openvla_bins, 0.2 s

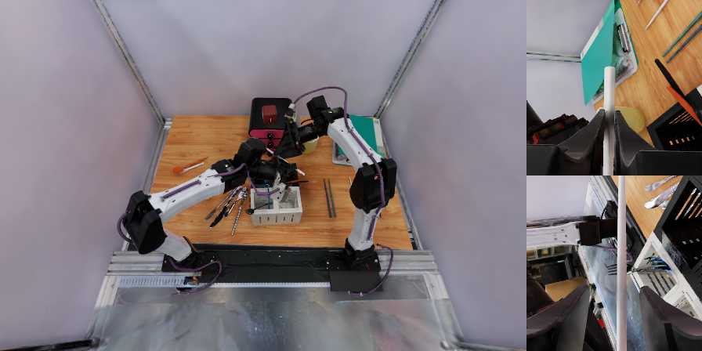R 57 -78 842, -90 31 31, 39 25 89, 38. L 103 -19 800, 94 14 32, -29 81 51, 7. Camera 943, -2 -52 -86

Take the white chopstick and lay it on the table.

127 128 127 128 128 128 121 128 129 126 128 129 128 0
